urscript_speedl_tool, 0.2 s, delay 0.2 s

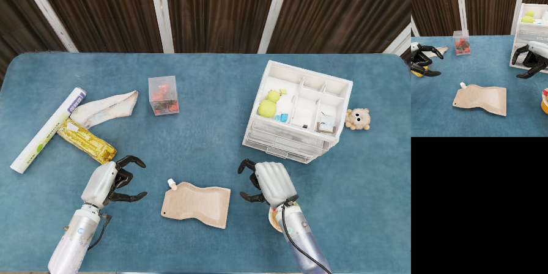R 101 741 159, -81 59 5, -8 -20 98, 45, tips -25 94 122, -39 131 139, -37 82 86, -50 86 73, -62 84 60. L -152 720 162, 89 43 15, -9 -15 98, 60, tips 6 88 128, 22 138 143, 25 85 86, 40 87 72, 54 84 62. Camera 857, 1 93 36, 100 -1 0

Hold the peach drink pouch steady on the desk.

speedl(in_tool([0.007, 0.005, 0.019, 0.00, 0.00, 0.00]), a=5) # right
rq_move(148) # right
set_thumb([0.000, 0.000, 0.000]) # right
set_index([0.000, 0.000, 0.000]) # right
set_middle([0.000, 0.000, 0.000]) # right
set_ring([0.000, 0.000, 0.000]) # right
set_little([0.000, 0.000, 0.000]) # right
speedl(in_tool([0.001, -0.003, 0.020, -0.01, -0.03, -0.01]), a=5) # left
rq_move(115) # left
set_thumb([0.000, 0.000, 0.000]) # left
set_index([0.000, 0.000, 0.000]) # left
set_middle([0.000, 0.000, 0.000]) # left
set_ring([0.000, 0.000, 0.000]) # left
set_little([0.000, 0.000, 0.000]) # left
